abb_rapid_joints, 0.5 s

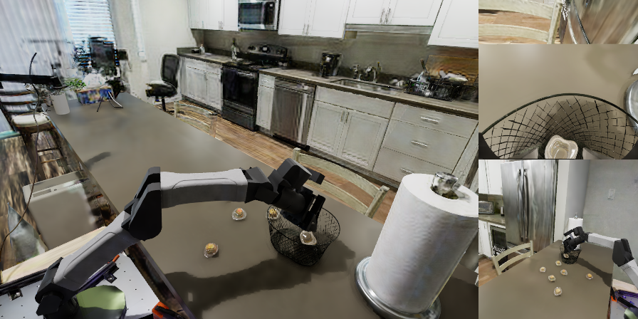R joints -26 143 138 -32 -9 -17, 593 -268 71, 78 -19 -59, -14 -98 14, 54. Camera 74 -534 578, 59 65 -48, 75 -66 3
MoveAbsJ [-25.7,143.2,138.1,-31.8,-9.4,-17.1], vmax, fine, tool0;
g_MoveTo 54.1;

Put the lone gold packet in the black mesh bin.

MoveAbsJ [-24.6,127.6,133.9,-45.9,-5.3,-11.0], vmax, fine, tool0;
g_MoveTo 53.8;
